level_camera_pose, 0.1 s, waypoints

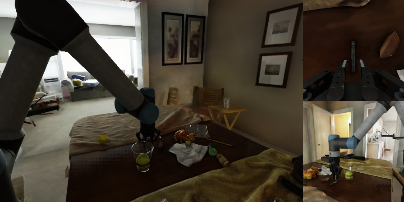R -21 429 686, 0 100 0, 97 0 22, 23. Camera 478, 0 26 96, 100 1 0
R495607422500600500597500522023

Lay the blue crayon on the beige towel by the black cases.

R495614422500600499598500521023
